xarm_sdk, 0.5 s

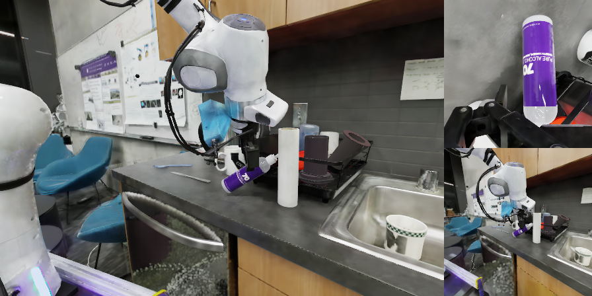R 384 -341 249, 54 15 -83, 72 43 55, 88. Camera -178 -491 394, 91 36 -19, 36 -93 -3
arm.set_servo_cartesian([384.0, -341.3, 249.4, 146.3, 7.3, 116.1])
arm.set_gripper_position(847)

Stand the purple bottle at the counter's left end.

arm.set_servo_cartesian([406.8, -333.8, 214.4, 146.9, 8.7, 115.4])
arm.set_gripper_position(713)
